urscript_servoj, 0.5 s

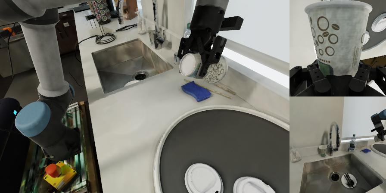R joints -203 -68 68 -68 -118 -19, 524 -204 384, -49 -30 -81, 11 -95 29, 62. Camera 302 -478 627, 19 70 -69, 91 -38 -14
servoj([-3.5445, -1.1850, 1.1827, -1.1795, -2.0624, -0.3352])
rq_move(69)

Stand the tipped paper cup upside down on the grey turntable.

servoj([-3.5623, -1.1562, 1.1276, -1.1228, -2.1311, -0.3886])
rq_move(70)
